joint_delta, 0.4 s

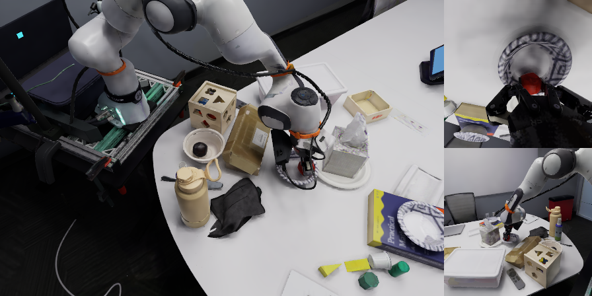R joints 2 45 2 -101 10 160 -32, 704 49 25, 22 9 -97, -42 91 -1, 49. Camera 662 -571 834, -26 56 -79, 91 42 0

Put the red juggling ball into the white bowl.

R499469500484501483500460
